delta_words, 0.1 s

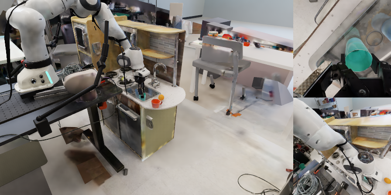R -31 671 1127, 12 99 -3, 8 2 100, 49. Camera 673, 0 52 85, 100 0 0

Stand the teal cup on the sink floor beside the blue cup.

R right 10 down 13 away 3 tipaway 1 tipright 1 close 40
